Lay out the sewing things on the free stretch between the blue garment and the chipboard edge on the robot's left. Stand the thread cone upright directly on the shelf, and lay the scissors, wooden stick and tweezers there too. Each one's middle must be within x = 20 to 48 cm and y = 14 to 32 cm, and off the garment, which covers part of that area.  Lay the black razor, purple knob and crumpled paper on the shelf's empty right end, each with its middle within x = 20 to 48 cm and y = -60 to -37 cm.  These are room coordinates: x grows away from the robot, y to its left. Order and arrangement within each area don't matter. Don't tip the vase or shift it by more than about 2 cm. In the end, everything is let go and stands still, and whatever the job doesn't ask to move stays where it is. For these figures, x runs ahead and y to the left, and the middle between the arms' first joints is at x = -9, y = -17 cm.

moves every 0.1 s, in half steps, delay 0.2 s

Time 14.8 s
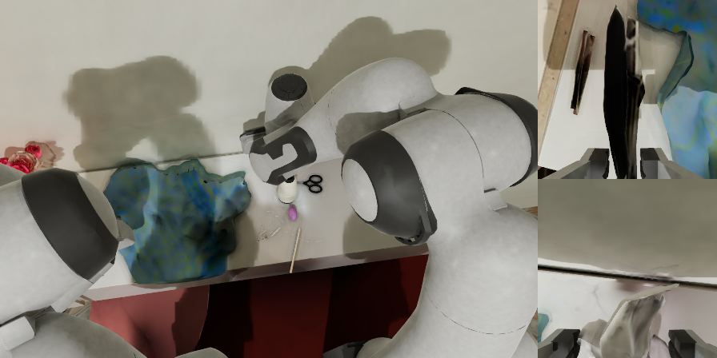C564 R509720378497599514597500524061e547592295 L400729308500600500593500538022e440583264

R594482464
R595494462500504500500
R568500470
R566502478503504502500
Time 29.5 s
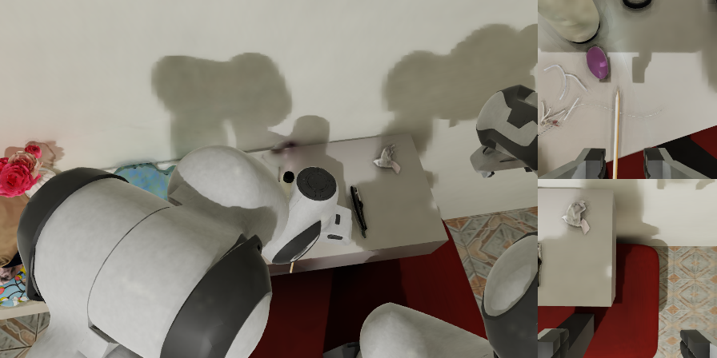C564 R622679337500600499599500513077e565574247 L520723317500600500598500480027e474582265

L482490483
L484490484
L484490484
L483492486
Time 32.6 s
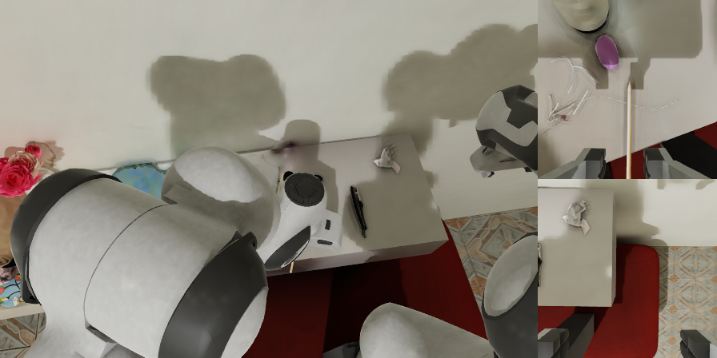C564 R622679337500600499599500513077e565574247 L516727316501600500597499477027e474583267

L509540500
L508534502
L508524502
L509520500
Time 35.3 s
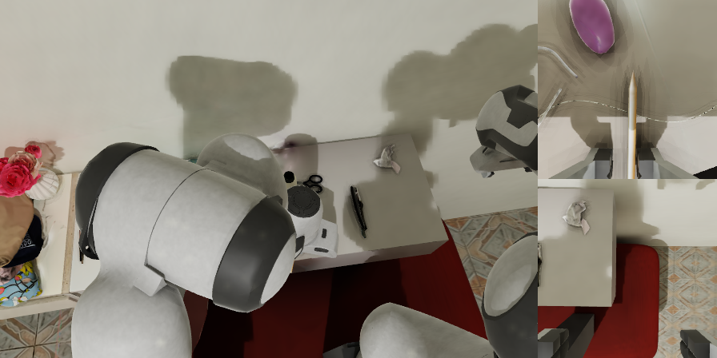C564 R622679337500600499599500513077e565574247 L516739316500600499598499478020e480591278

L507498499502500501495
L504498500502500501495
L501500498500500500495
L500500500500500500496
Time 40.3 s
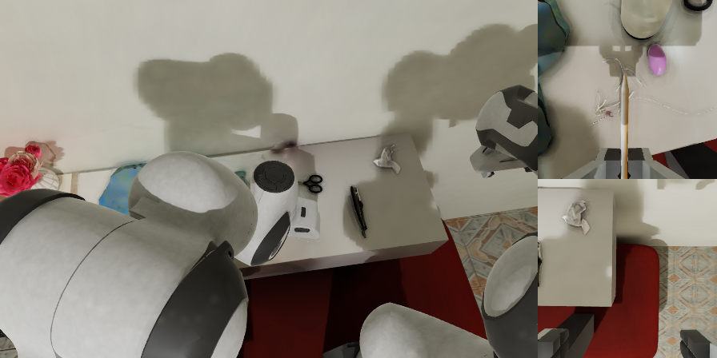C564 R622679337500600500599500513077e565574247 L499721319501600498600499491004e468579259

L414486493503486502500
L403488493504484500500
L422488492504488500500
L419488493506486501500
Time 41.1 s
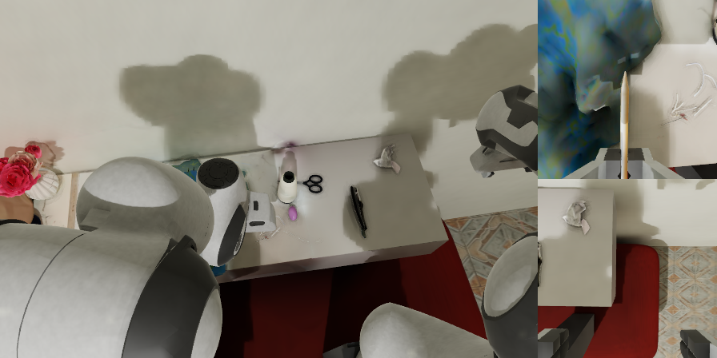C564 R622679337500600500599500513077e565574247 L476721320500600498600500507004e463577256

L419488489504484500500
L408488487504482500500
L427488486506486501500
L426488485505486503500
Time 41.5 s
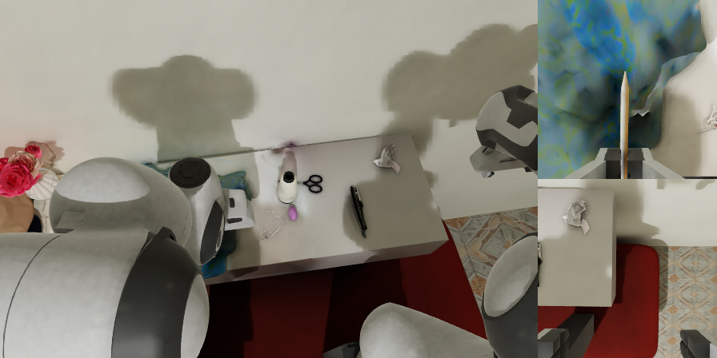C564 R622679337500600500599500513077e565574247 L464721320501600498599500515004e460577255

L423488482505486503500
L411488482503484502500
L429490483503488502500
L427490479503486502500
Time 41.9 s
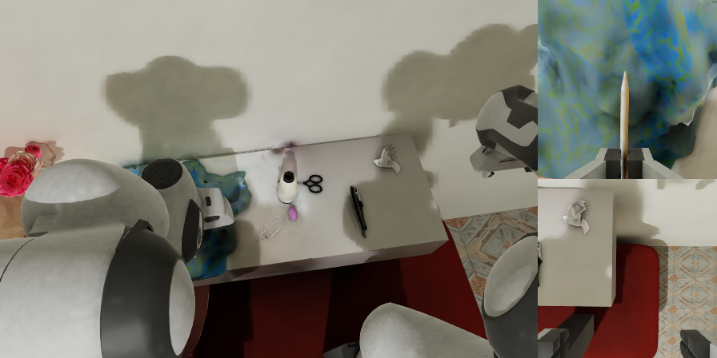C564 R622679337500600500599500513077e565574247 L454720320501600498597500522004e458577255

L425490478503486502500
L414490477503482502500
L432490478503488502500
L430490478503486502500
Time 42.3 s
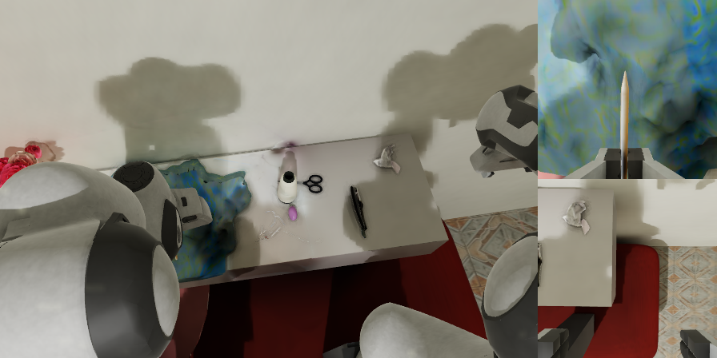C564 R622679337500600500599500513077e565574247 L442720318501600498595500530004e455577255

L428490477503486502500
L417490476503482502500
L433490480503488502500
L431490479503486502500
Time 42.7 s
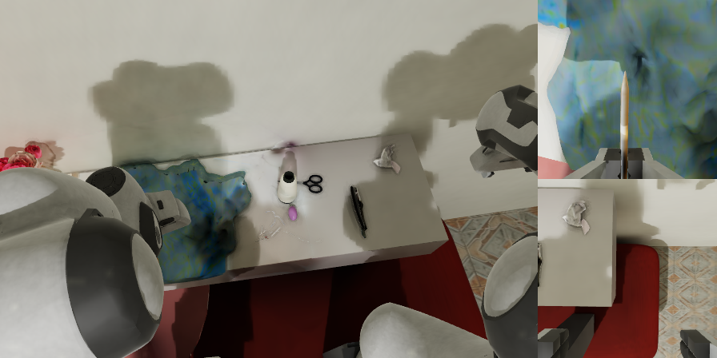C564 R622679337500600500599500513077e565574247 L431720315501600498592500538004e452577254

L427492479503486502500
L417492476503482502500
L435494481502486501500
L432496478502486501500
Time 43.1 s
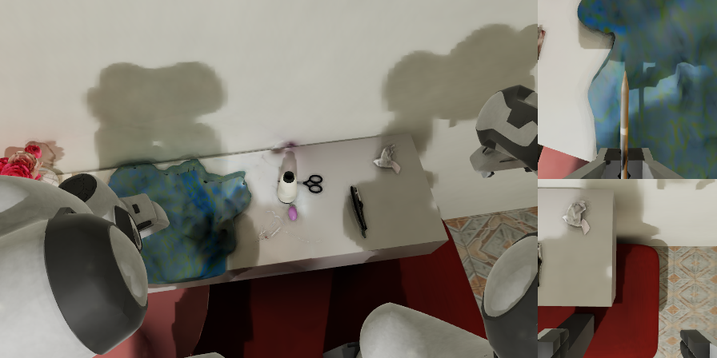C564 R622679337500600500599500513077e565574247 L420720312501600499589500546004e449577253

L430498478500484500500
L418500474500482500500
L436502480500486500500
L434510479498484499500
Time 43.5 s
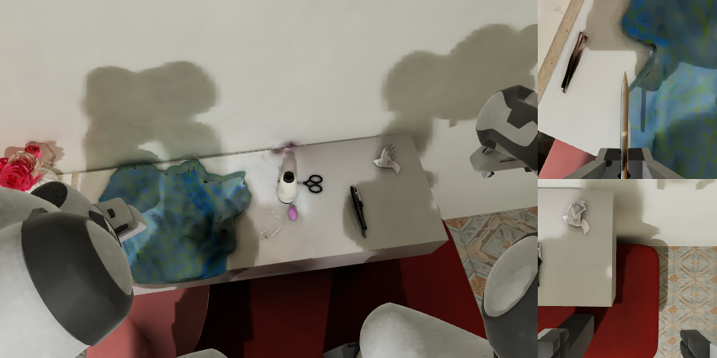C564 R622679337500600500599500513077e565574247 L407719309500600501584500554004e446577252

L431518479498482499500
L419524477498478499500
L436522482498484499500
L444542484498488499500
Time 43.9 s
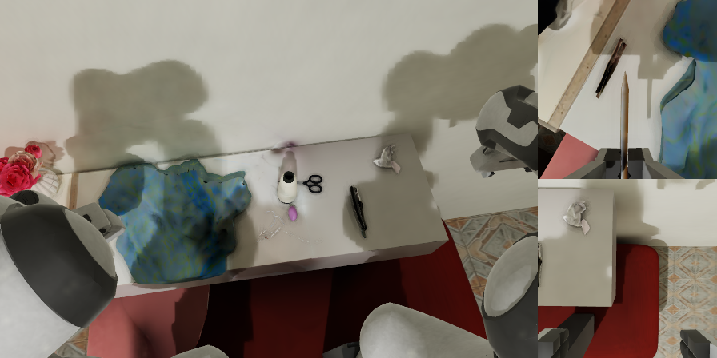C564 R622679337500600500599500513077e565574247 L397720305500600501578500562004e443578254

L458556490498492499500
L463564493500494500500
L465564496
L475558500
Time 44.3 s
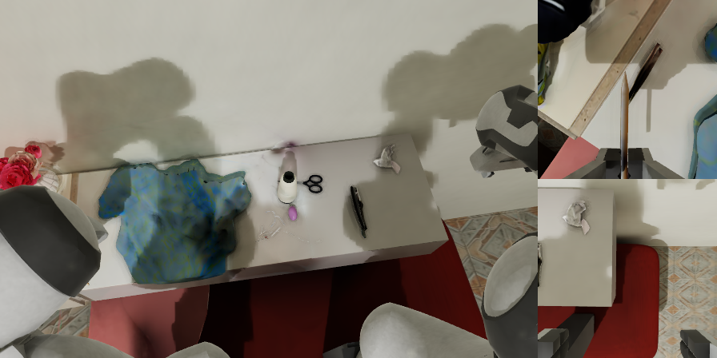C564 R622679337500600500599500513077e565574247 L389725302501600500575499567004e438581259

L482550504
L489542507
L493532508
L493526508
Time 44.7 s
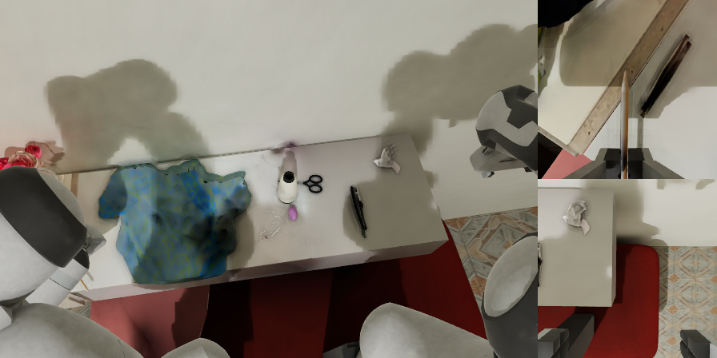C564 R622679337500600500599500513077e565574247 L386732301501600499574500567004e432586265

L494522506
L494518506
L495516504
L495514504
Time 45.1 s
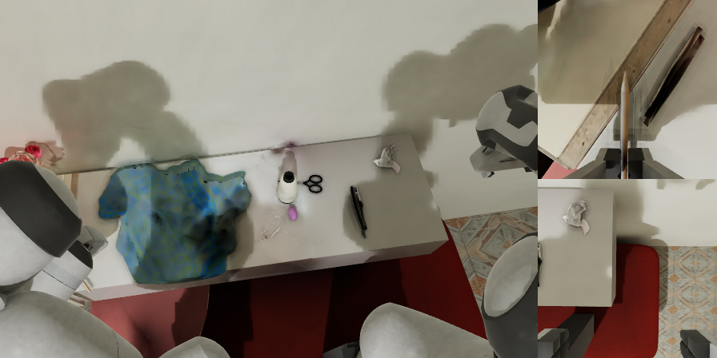C564 R622679337500600500599500513077e565574247 L386736301501600499574500567004e429588268

L497512505
L497510505
L497506505502498504514
L497504505502498504511
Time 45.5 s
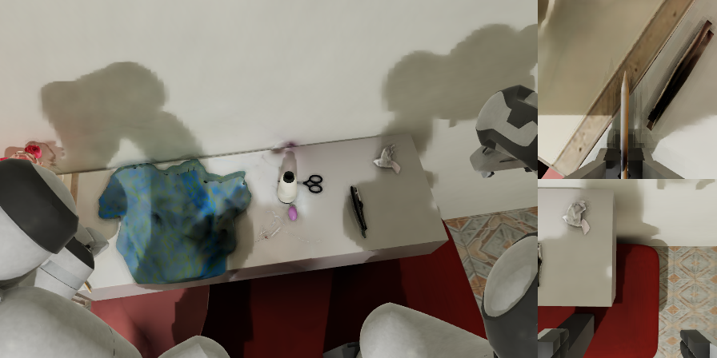C564 R622679337500600500599500513077e565574247 L386738301501600499574500567004e428590269

L497502505502498504506
L497500505
L497500505
L499500506
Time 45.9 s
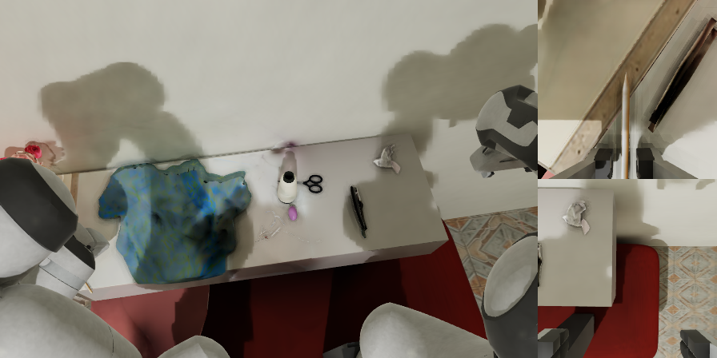C564 R622679337500600500599500513077e565574247 L386739301501600499574500567015e427590270

L500500504
hold
hold
hold
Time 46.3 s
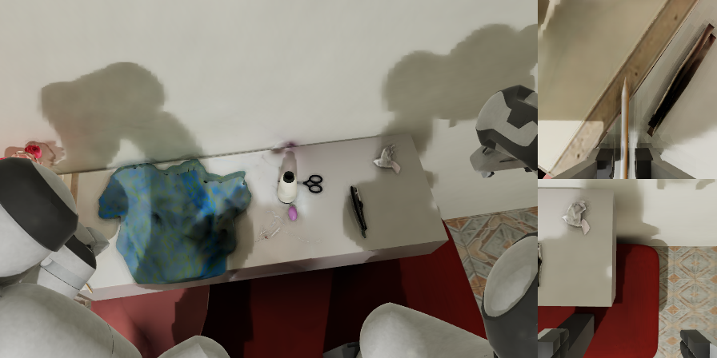C564 R622679337500600500599500513077e565574247 L385739302500600500574500567014e427590270

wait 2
L508470502
L516438504
L542426515501504498540
L570420522499510497540
L593424523499514497526
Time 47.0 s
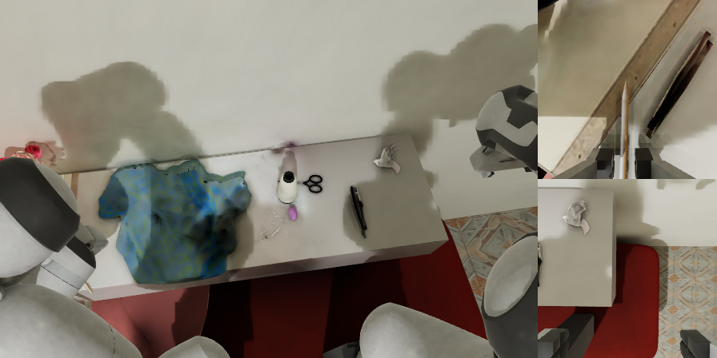C564 R622679337500600500599500513077e565574247 L385736303499600500573501568028e430589269

L581442511499512497505
L585452509498512496500
L586460507497512498500
L594462512497512498500
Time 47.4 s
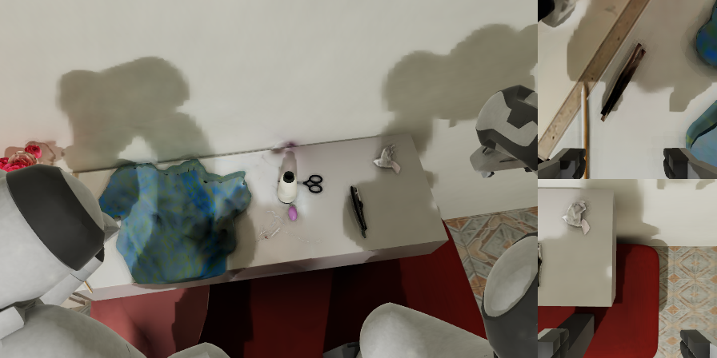C564 R622679337500600500599500513077e565574247 L394729309499600501577500564055e437584265

L580466509497510498500
L582466510497510498500
L585464509497512498500
L592462513497512498500
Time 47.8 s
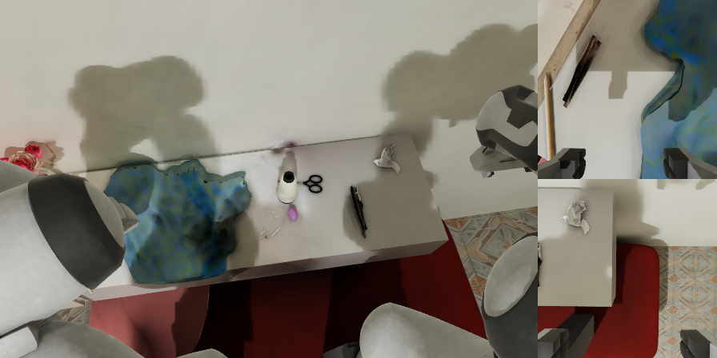C564 R622679337500600500599500513077e565574247 L407726313499600501580500560055e443581262

L578466508498510499500
L583466508498512499500
L586466510497512498500
L594466512497514498500
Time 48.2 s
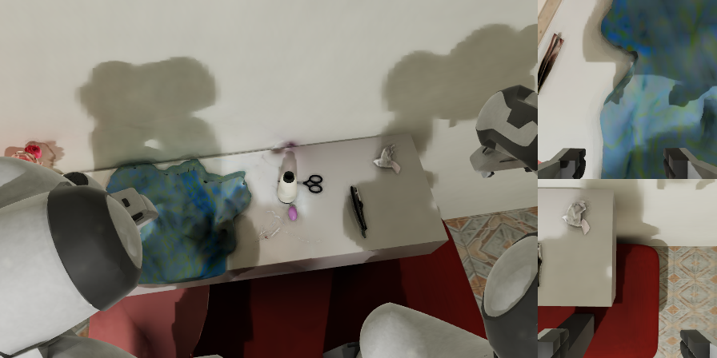C564 R622679337500600500599500513077e565574247 L417723318499600501583500556055e448579260

L578468508497510498500
L578468508497512498500
L581468507496512500500
L588466511497514501500
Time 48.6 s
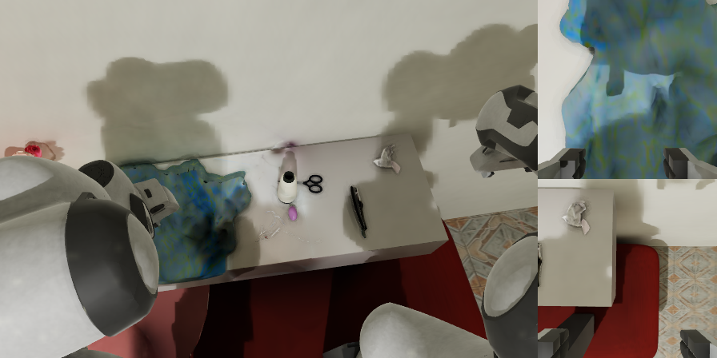C564 R622679337500600500599500513077e565574247 L429720322500600501586499551055e451578257

L574470508497510501500
L576468509497512501500
L576468511496512500500
L582466517495512502500
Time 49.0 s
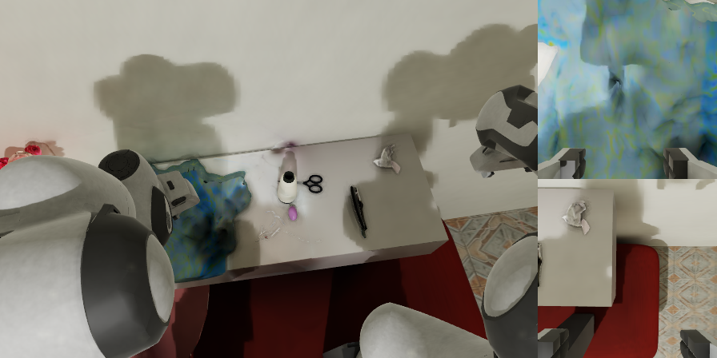C564 R622679337500600500599500513077e565574247 L439717326500600502588499547055e454577256

L568470513495510502500
L572470515496510502500
L573470516496512502500
L581468519496514502500
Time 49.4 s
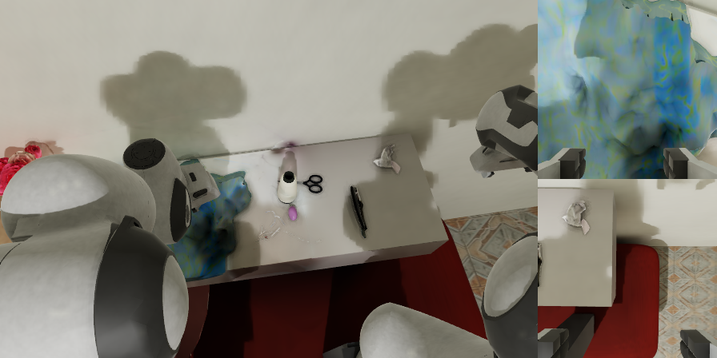C564 R622679337500600500599500513077e565574247 L450715330501600502591498542055e457577254

L566470514496512502500
L567470515496512502500
L569470516495512504500
L576468520495512504500
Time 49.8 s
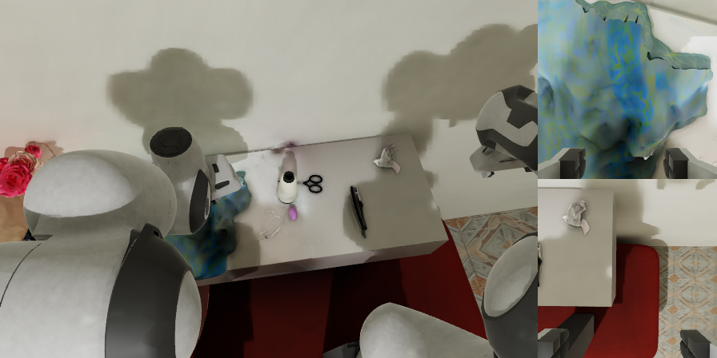C564 R622679337500600500599500513077e565574247 L463711334502600502593498537055e460577254

L563472515495510504500
L565474516495510504500
L567476520495512504500
L574476524495512504500
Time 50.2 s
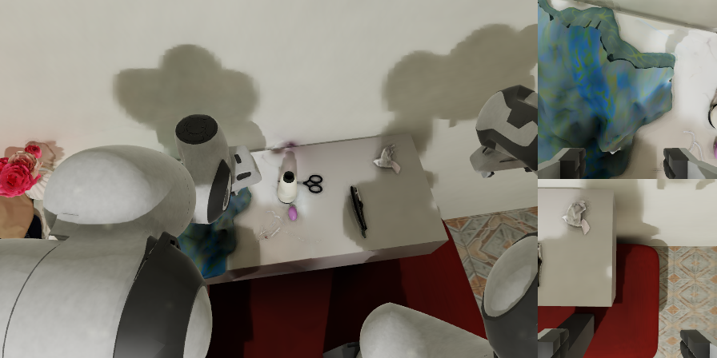C564 R622679337500600500599500513077e565574247 L474708338502600502595498532055e462577254

L560482520495510504500
L563484522495512504500
L567484524494512506500
L575482529494512506500
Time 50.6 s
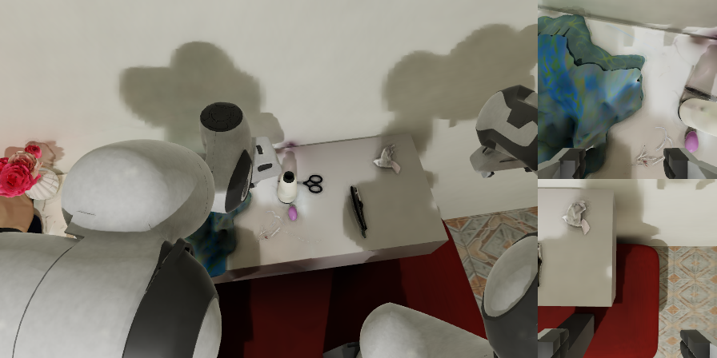C564 R622679337500600500599500513077e565574247 L484705342502600503596497528055e464577255

L561486523494510506500
L564484525494512506500
L561486526494512506500
L560484527494510506500
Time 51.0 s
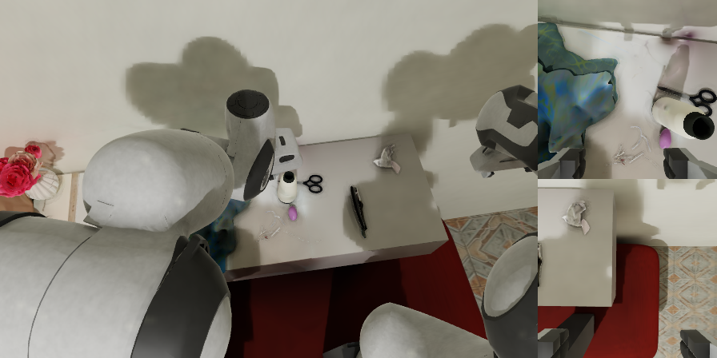C564 R622679337500600500599500513077e565574247 L496702346503600502598497522055e466578258

L555486524496510507500
L538490517496508507500
L529492514496506507500
L522494510496506507500
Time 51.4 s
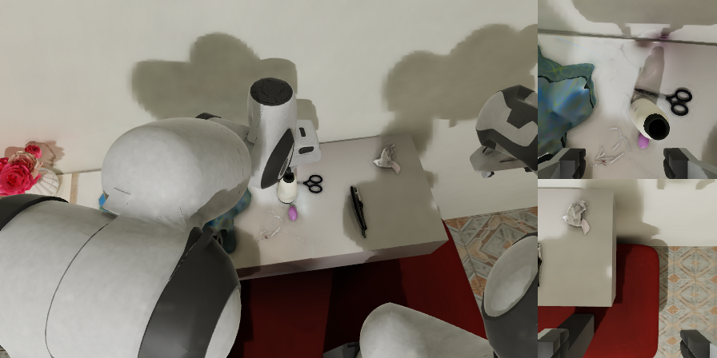C564 R622679337500600500599500513077e565574247 L505700349503600502598497518055e467579260

L518492508496506507500
L517492507496504507500
L515492506498504508500
L513492505498504508500
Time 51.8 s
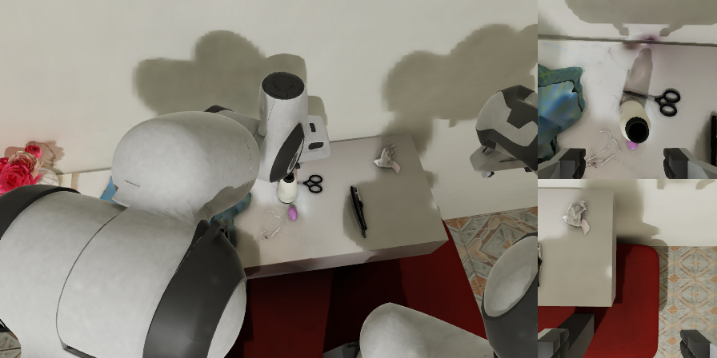C564 R622679337500600500599500513077e565574247 L510699352504600501599496515055e468580263

L513494505498504508500
L511494504495504509500
L505494503495504509500
L502496501498504508500
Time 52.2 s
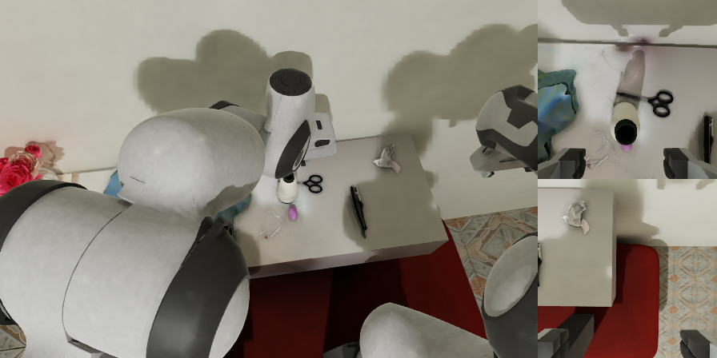C564 R622679337500600500599500513077e565574247 L512698353504600501599496514055e469581264

L497496501498502508500
L495496497498502508500
L495496497498502508500
L493496496498502508500
